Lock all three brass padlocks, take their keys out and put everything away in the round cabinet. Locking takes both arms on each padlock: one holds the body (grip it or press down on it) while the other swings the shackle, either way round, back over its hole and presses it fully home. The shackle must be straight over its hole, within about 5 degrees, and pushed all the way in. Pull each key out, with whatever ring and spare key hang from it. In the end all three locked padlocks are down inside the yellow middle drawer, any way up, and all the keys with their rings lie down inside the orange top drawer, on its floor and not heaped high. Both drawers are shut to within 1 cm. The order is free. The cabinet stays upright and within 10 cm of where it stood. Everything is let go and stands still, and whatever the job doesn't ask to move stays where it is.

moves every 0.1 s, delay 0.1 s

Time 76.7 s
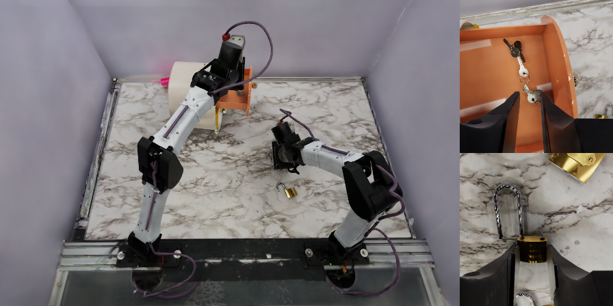C560 R548739375496590544600500510031 L507675427527551582596486477023

R501485494497499499490 L511489486503505511500
R501472494 L524489488510507515500
R505453493499501502490 L549484492522509521495
R507436496502504505490 L565474496532510524495
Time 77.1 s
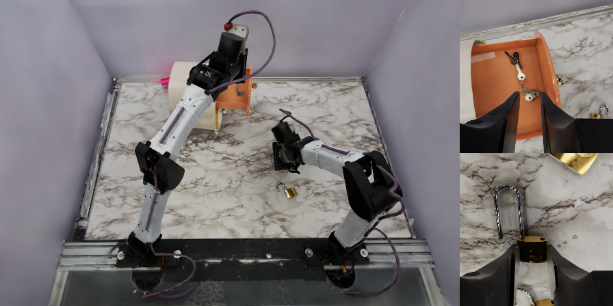C560 R549739373498591541599498510031 L510665423529545584595494471023

R520428492506510509490 L567474499539507530492
R531429487506516511490 L562479502542502534495
R547451472501521508490 L546504506537494542494
R556472461496524506490 L534523508533488548500
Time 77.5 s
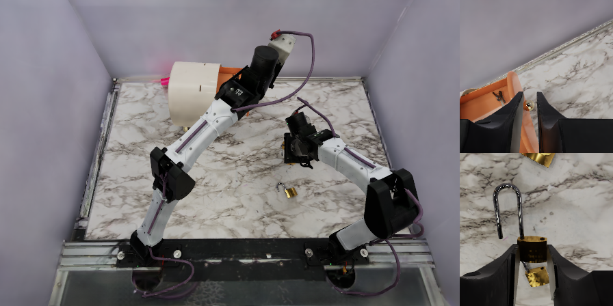C560 R557721372496589546600505499031 L532653418533519592588528462015

R557498450490523501490 L518546510524483554500
R555513444486522499490 L505561510518480558500
R541515452487517498490 L492570510510478560500
R531512461490513498490 L483575510505478561500
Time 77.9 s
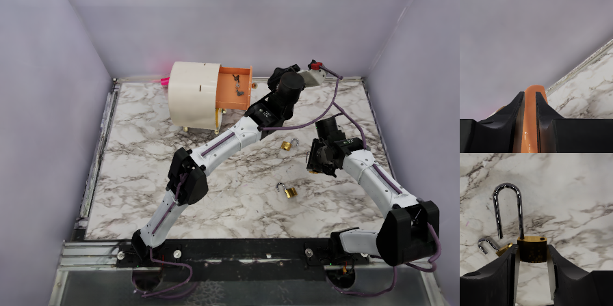C560 R575719360506592539597505474031 L539661418519506598566573483013

R517504476494508498490 L478574508501479558500
R509499486498504499490 L477575506497481556500
R504496493 L481563504495485546500
R502495496 L485552503495488536500
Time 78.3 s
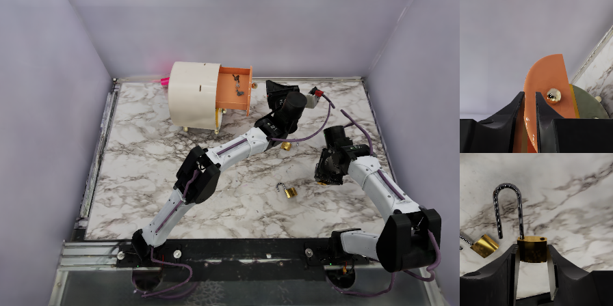C560 R581723353510594532594501467031 L533678421499508600522597493013

R502495497 L490537502496491524500
R502494497 L493529501497494515500
R502494497 L496527501497495510500
R502495497 L498529502497496507500
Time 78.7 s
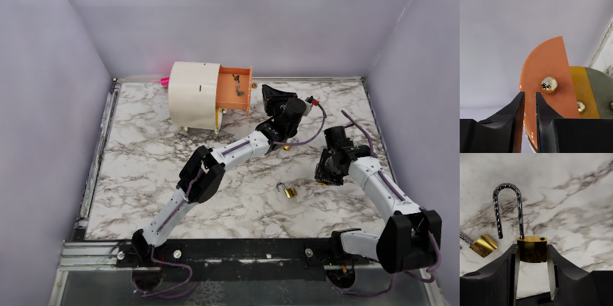C560 R581722352510594532594501466031 L531682421491507599503600493013

R501497498 L499530502496497507500
L499530502496497506500
L500529502496498506500
L500522501497498504500
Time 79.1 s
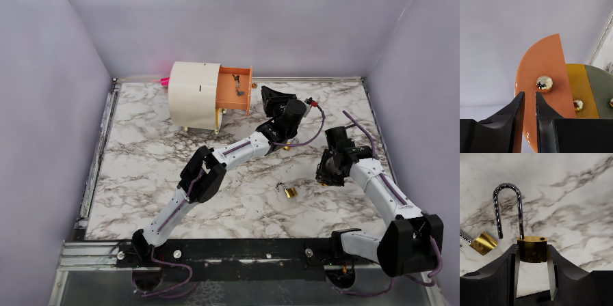C560 R581721351511594532594501466031 L530685421489508599500600492013

L499511500498499503500
hold
L499497499
L499497499
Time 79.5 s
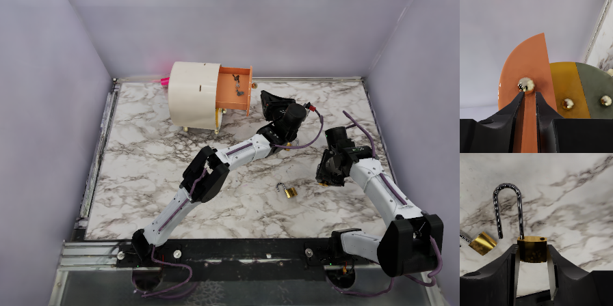C560 R581721351511594532594501465031 L530690421487510599497599490013

L499497499
L499497500
L500496500
L500495500
L500494500
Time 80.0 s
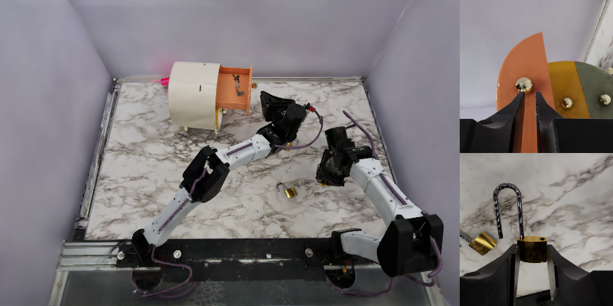C560 R581721351511594532594501465031 L530691421487510599496599489013

L500494500
L500494500
L500494500
L500494500
L500494500
L500494500
L500494500
L501494500
L498493499
L496491499
L490487498
L486484497501500498500
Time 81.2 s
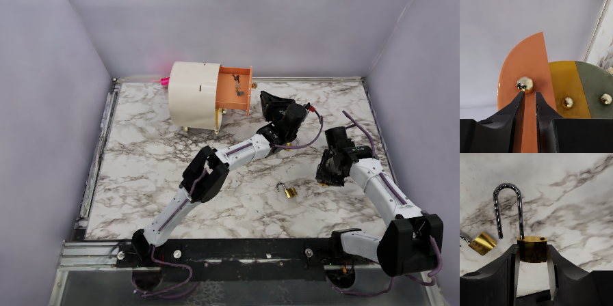C560 R581722351511594532594501465031 L530690421487510599496599489013

L480484497
L477484499501499498500
L471489501501498498500
L468492503502498498500
